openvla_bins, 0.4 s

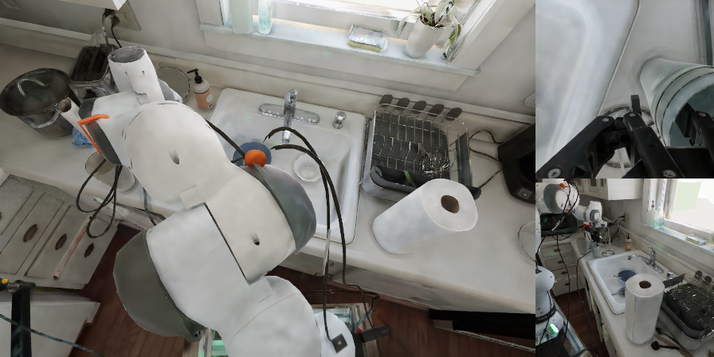R -333 -91 800, -14 47 87, -98 5 -18, 32. Camera 809, 1 -45 -89

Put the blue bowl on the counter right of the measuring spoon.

147 107 88 130 136 140 98
